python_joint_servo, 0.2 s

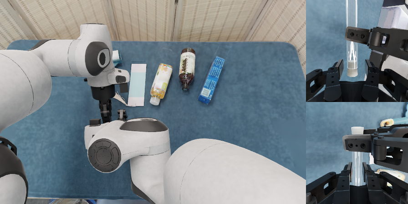R joints 22 12 17 -136 -65 160 -41, 437 102 132, 46 3 -89, 89 5 46, 19. L joints 7 27 -15 -109 -3 94 24, 439 160 136, -66 -6 -75, -72 -21 66, 41. Camera 222 -7 858, 39 2 -92, 4 -100 0
right.servo_j([0.379, 0.216, 0.293, -2.372, -1.131, 2.788, -0.718])
right.gripper.move(0.019)
left.servo_j([0.115, 0.467, -0.259, -1.897, -0.052, 1.647, 0.411])
left.gripper.move(0.041)

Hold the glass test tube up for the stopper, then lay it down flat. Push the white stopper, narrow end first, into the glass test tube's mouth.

right.servo_j([0.382, 0.218, 0.291, -2.373, -1.130, 2.785, -0.720])
right.gripper.move(0.000)
left.servo_j([0.123, 0.471, -0.258, -1.892, -0.041, 1.649, 0.410])
left.gripper.move(0.042)
